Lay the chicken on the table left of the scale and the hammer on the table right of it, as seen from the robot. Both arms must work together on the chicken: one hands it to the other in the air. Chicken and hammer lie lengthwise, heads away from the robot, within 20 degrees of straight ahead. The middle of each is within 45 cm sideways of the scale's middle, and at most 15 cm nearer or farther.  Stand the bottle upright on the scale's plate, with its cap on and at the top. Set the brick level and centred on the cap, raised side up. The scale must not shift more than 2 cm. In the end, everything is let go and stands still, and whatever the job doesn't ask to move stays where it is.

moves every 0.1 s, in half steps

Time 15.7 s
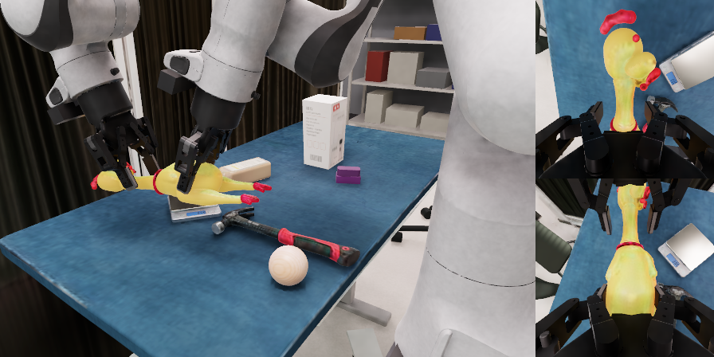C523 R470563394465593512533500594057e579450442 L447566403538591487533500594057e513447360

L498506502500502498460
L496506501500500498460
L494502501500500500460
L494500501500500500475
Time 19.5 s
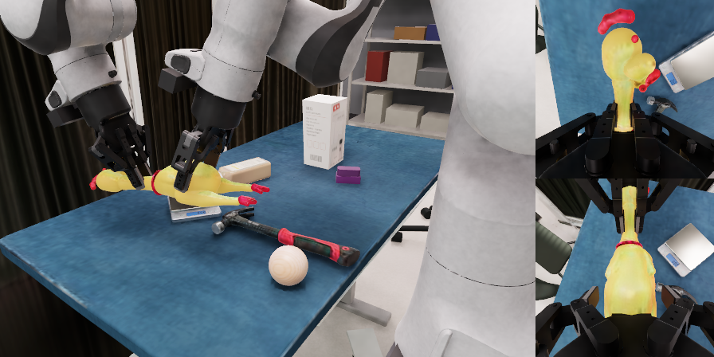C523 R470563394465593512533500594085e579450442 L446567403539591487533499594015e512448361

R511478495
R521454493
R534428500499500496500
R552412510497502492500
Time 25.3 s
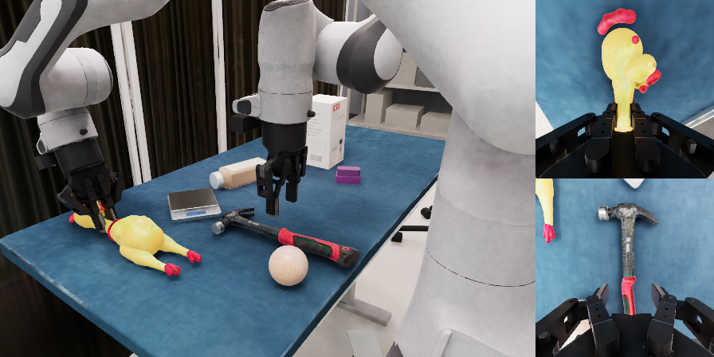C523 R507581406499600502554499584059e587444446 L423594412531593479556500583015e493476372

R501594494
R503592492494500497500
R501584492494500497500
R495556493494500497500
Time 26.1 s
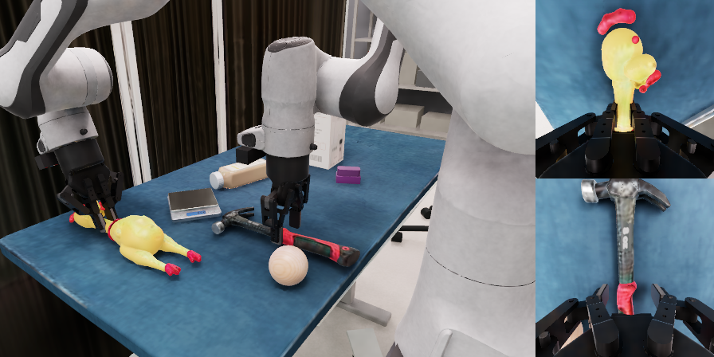C523 R509594406500600501553499585059e579450447 L423594412531593479556500583015e493476372

R487510496 L502498500500500500539
R490512497 L500500500500500500539
R494512497 L500500500500500500529
R496510499 L500502500500500500515
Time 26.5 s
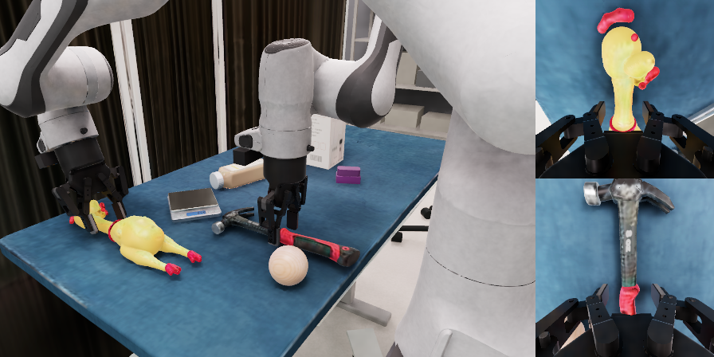C523 R507595405500600500554500584059e578451447 L423594412531593479556500583053e494475372

R498506498
hold
hold
R502494500
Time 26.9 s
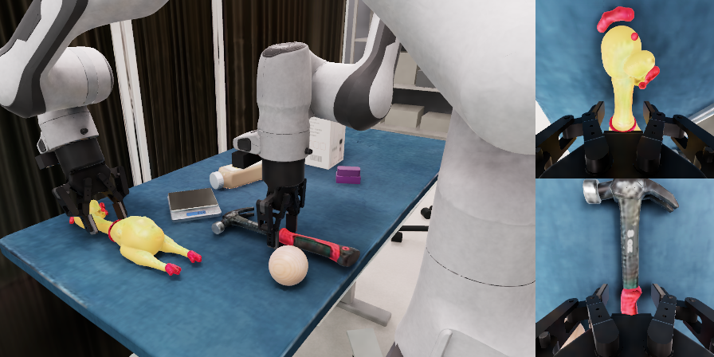C523 R507596405500600499554500584059e577452448 L423594412531593479556500583054e494475372

R502494502
R502494502
R502494502
R502494502
R502496502502500500460
R502496502502500500460
R502496504502500500460
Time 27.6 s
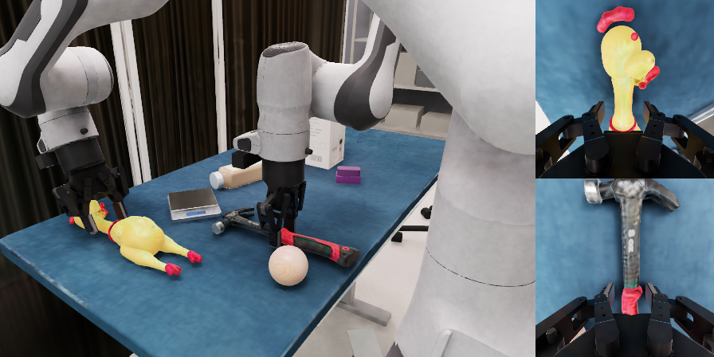C523 R507596405500600499554500584037e577452448 L423594412531593479556500583054e494475372

R502496504502500500460
R502494504502500500472
R502496502500500500476
R502496502500500500476
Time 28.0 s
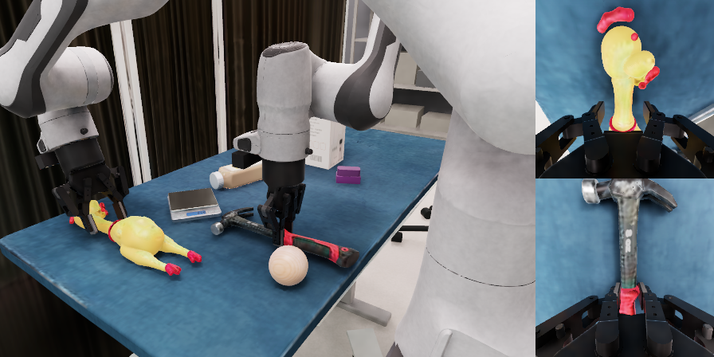C523 R507596405500600500554500584024e577452448 L423594412531593479556500583054e494475372

R502496502500500500476
R502496502
R502496502
R502496502
R502496502
R502496502 L503474506
R502496502 L505446511
R502496502 L517424526502504500500
R502496502 L531408540504508499500
R502496502 L542406545506512497500
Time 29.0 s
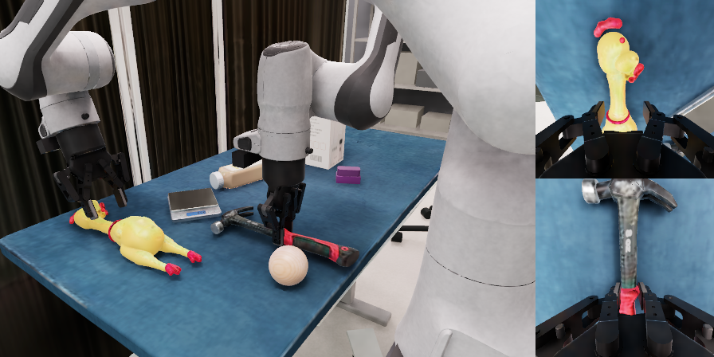C523 R507596405500600500553500584024e578451448 L423586416529594480558500582054e496472372

R502474502 L555424549514524496531
R500454502 L563442548520534495531
R500432518 L560464541522538497531
R499418536 L553478534522538499517
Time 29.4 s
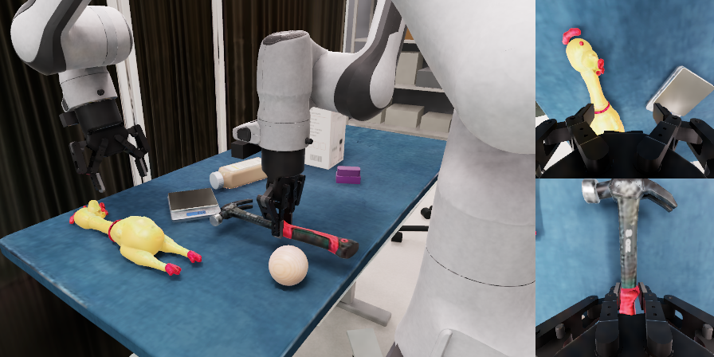C523 R506590406500600500554501584024e581449448 L430578425527595484570493571082e501465372

R500418548500502500490 L545484524520534499500
R498430567 L541486521520532497500
R500442577 L539486521520532497500
R498450581 L537486521520532499500
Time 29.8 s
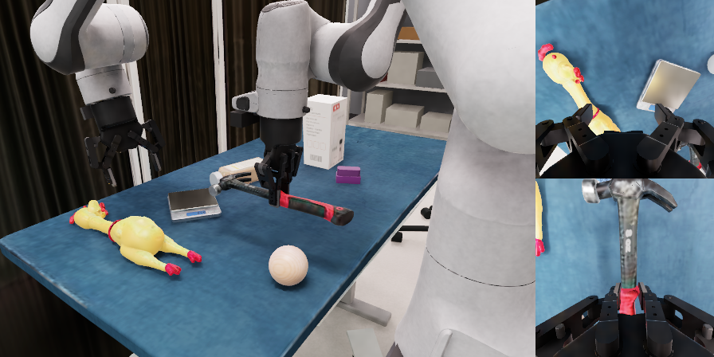C523 R505580416499600501555500584024e590443448 L435577430524596488581487558085e503461371

R499466559 L528486515516522500500
R495468559498502496490 L530486514516522498500
R494470561 L530486516518524498500
R491466570 L533486522520528499500
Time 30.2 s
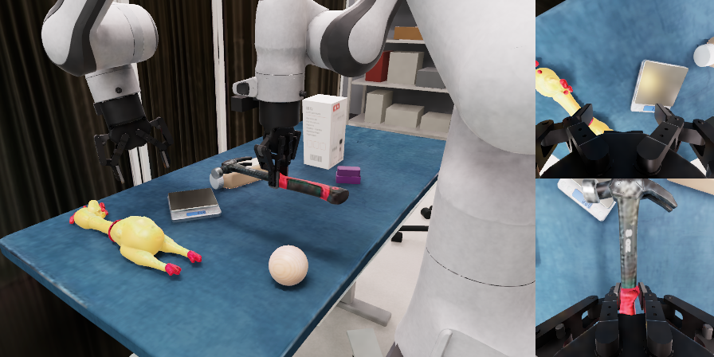C523 R505575427500600501555499583024e594440450 L438577433523597493587483546085e505459370

R491472556 L528488517516522500500
R488468562 L530486516516524500500
R486468564 L533486518516526500500
R485464572496502499490 L533486522518530500500
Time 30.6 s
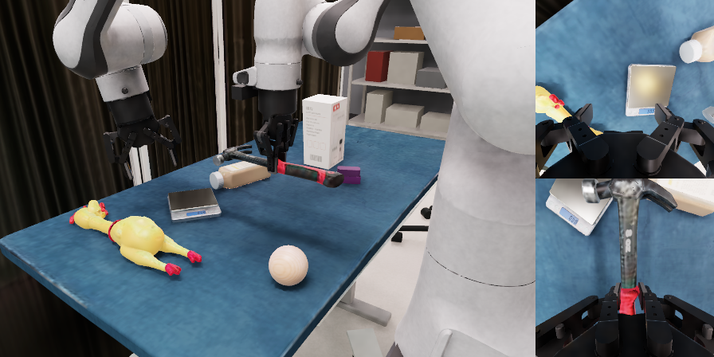C523 R505572438500600502556499583024e598439451 L441577437522598498592480533085e506457369

R485468556 L528486517514522498500
R482466561 L530486516516522498500
R478464563 L529486519518526500500
R475460574 L531486522520530499500
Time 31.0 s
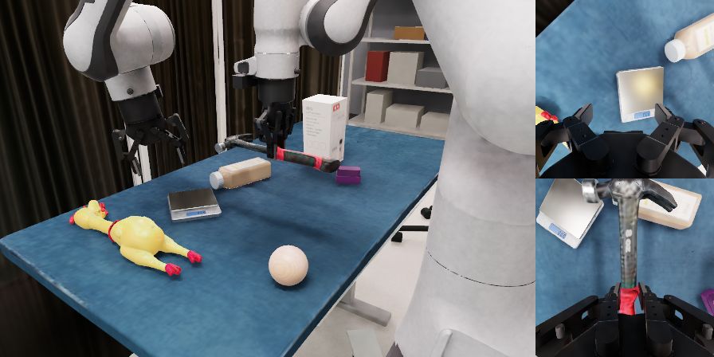C523 R504568449500600502557498582024e600438451 L444577441522598502595478520085e507456368

R475466560 L528486517514522500500
R476466566 L530486516514522500500
R477468570496502501490 L531486520516526500500
R476466580 L533486524520530499500
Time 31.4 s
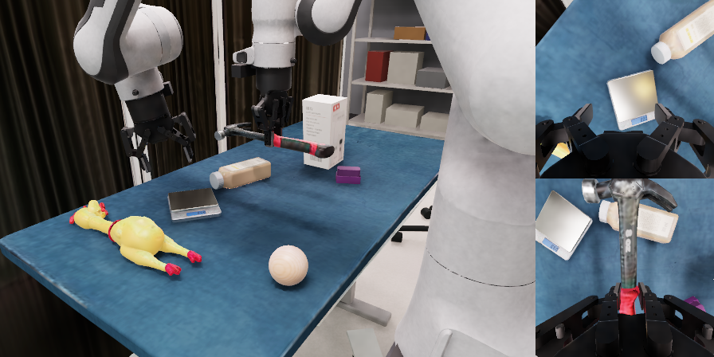C523 R503565459500600502557498582024e602437453 L448576444522597506597477507085e507455367

R478470563 L526486517516522500500
R477476570494502499490 L526486517516522500500
R475480574494502499490 L529486519516526500500
R474484584494500499490 L531484522518530500500
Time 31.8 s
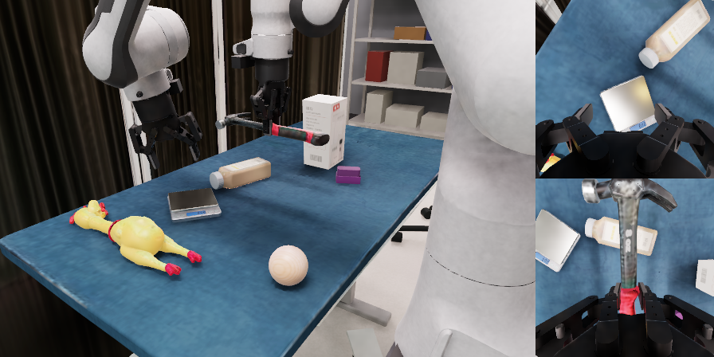C523 R502561471500600503558497581024e603437455 L451576448523597511597477493085e507455366

R474490566492500499490 L526486517514524500500
R470504568492500499490 L527486519516524500500
R469520571490500499490 L529486521516526500500
R464530581490500499490 L531486524520528499500
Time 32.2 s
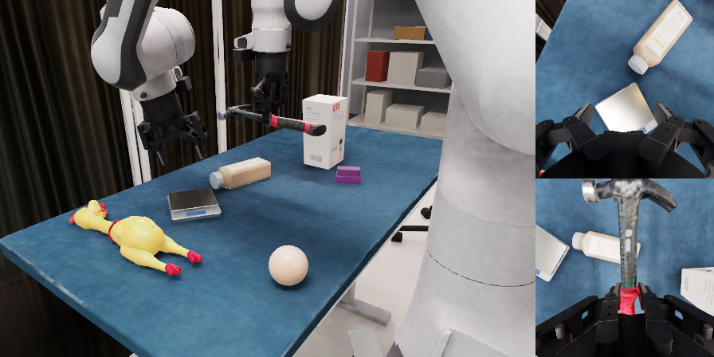C523 R502559481500600504559497581024e603438457 L454576452525596515595479479085e507455366

R466532567490500499490 L527488519516522500500
R465544573492500499490 L525488519516522500500
R463556575494500499490 L527490521516526502500
R462564583 L530490526518530502500
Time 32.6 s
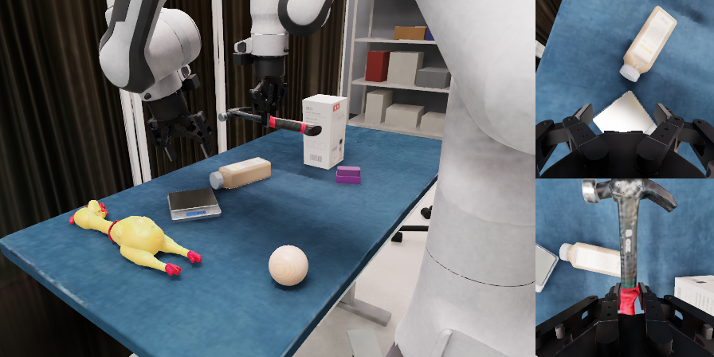C523 R501563491500600502561498580024e600441463 L457575455526595519592481467085e507454365

R464556569 L525490521516522500500
R463566571 L525492523516522500500
R463572571 L523494525518526500500
R462580578 L528494529520530499500
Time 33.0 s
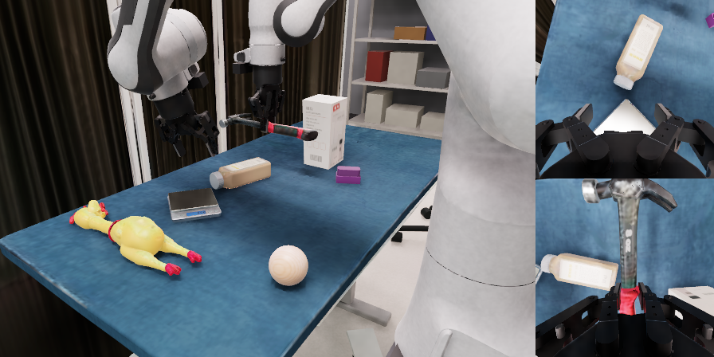C523 R500569500501600501561498579024e597445470 L461574458528593522588485454085e507454365

R464570565 L521496525516522498500
R464580565496498502490 L524500529518524498500
R463584561 L522502531518526498500
R463586561 L524502533520526497500
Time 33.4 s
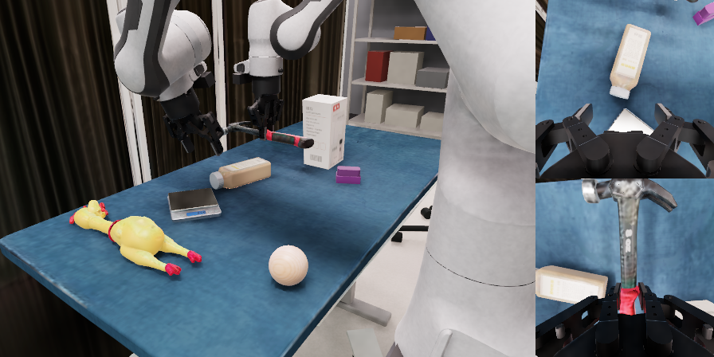C523 R499577508501600500561499579024e593451476 L465574461531592525581488443085e506455364

R467578555 L520500530518522498500
R469576542 L518502530518522498500
R470570532500498502490 L516502528518522498500
R471566524 L516502528518520498500
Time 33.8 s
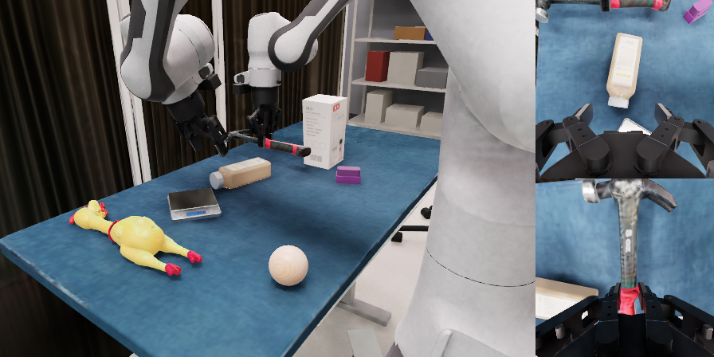C523 R498585513500600499562500579024e590456480 L468575464534590527574492433085e504456364

R472560520 L514500528516518498500
R474554519 L509500525514514498500
R476548517 L507498523512512498500
R478546517 L505500522512512498500
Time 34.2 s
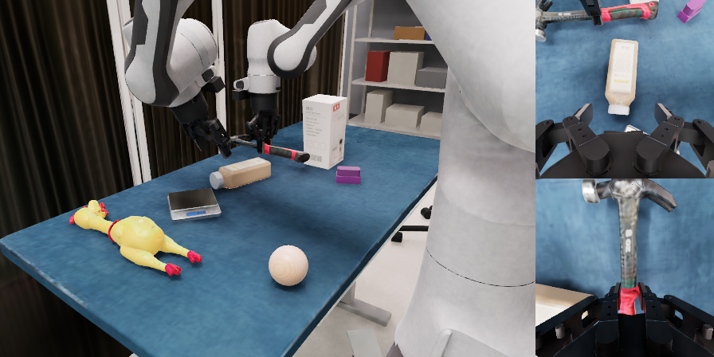C523 R497588513500600499561501579024e589459482 L470576466535589528569495428085e503458364

R478546515 L505502522512512498500
R480546515 L505506522514514496500
R479546513 L503508520514514496500
R479542513 L500504518512510496500
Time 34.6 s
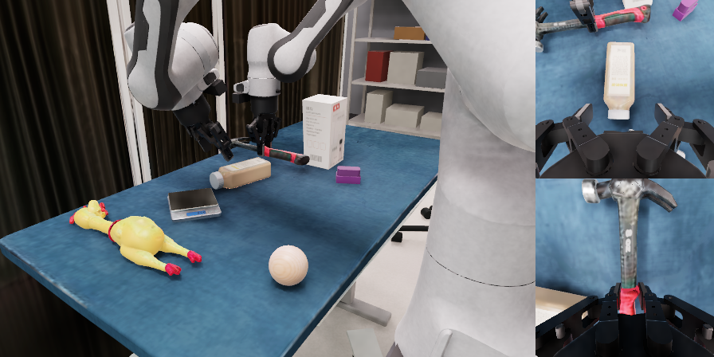C523 R497590513500600499561501579024e588460482 L471578467537588529565498424085e502459364

R479538513 L496500519510506497500
R479534513 L494496517508502497500
R479532513 L494492517506502497500
R481530510 L496492517506502497500
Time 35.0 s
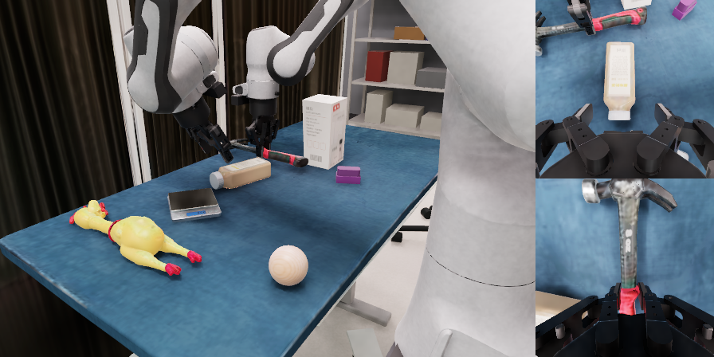C523 R496592515500600500560500580024e587461483 L471578467538588530564499423085e501460364

R485526506 L496492515506502497500
R492516503 L496494513
R496506501 L497498506
R502496500
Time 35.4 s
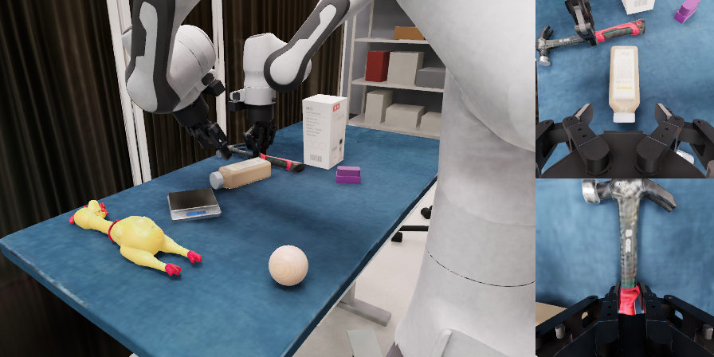C523 R494596515500600499560501580024e585465485 L471578469538587532564500423085e500461363

R504490499
R504492499 L504500498
R506492497 L504498498
R506492497 L502496498
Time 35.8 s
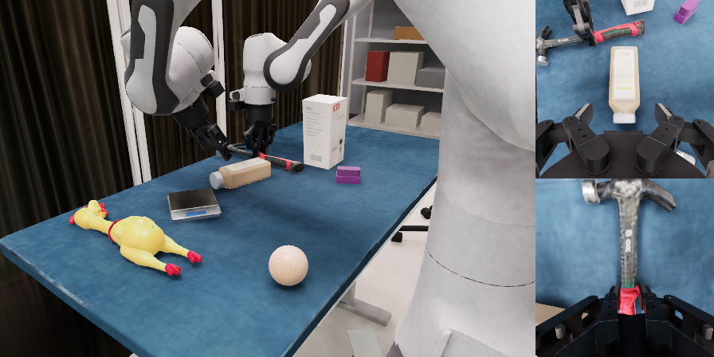C523 R494596515500600500561501579024e585465485 L471578469539586532563500423085e499461363

R506492497 L502496498
R506492497
R506494497
R506494497
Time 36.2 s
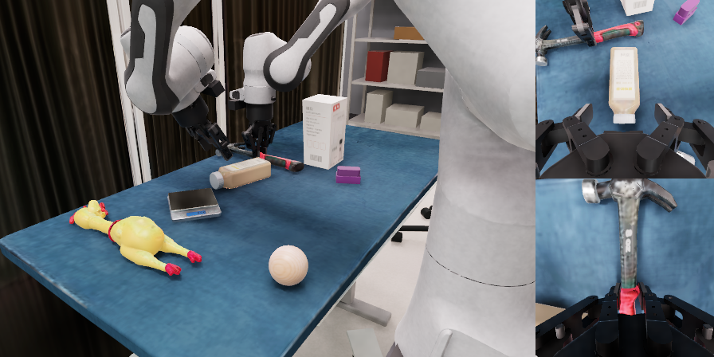C523 R494595516499600500561500579024e585465485 L471578469540586532563500423085e499461363

R507496495
R507498495
R507500495
R507500495
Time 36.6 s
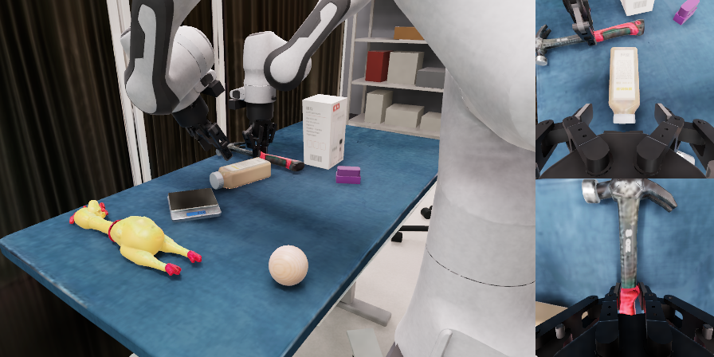C523 R494595515500600500561500579024e585464484 L471578469540586532563500423085e499461363

R506500497
hold
hold
hold
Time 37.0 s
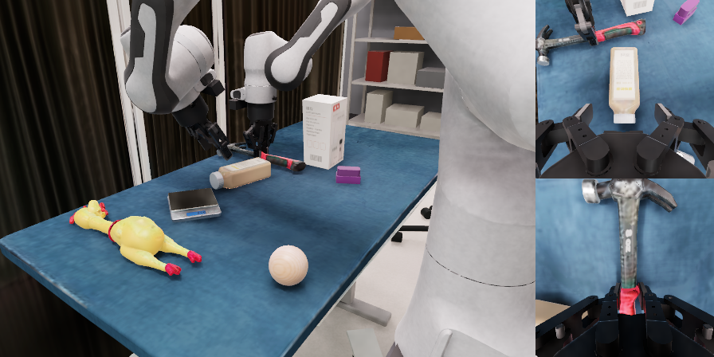C523 R495595515500600500561500579024e585464484 L471577469539586532563500423085e499461363

hold
hold
L502504498
L502504498
R500500502500500500531 L509524507
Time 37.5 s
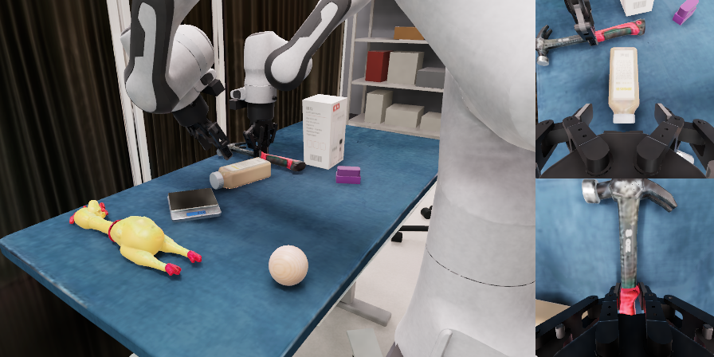C523 R495595515500600500561500579024e585464484 L471577469540586532563500422085e499461364

R498500502500500500531 L514544516
R500500502500500500531 L521566525
R500502500500500500524 L525584535
R502478498498500498512 L525588539
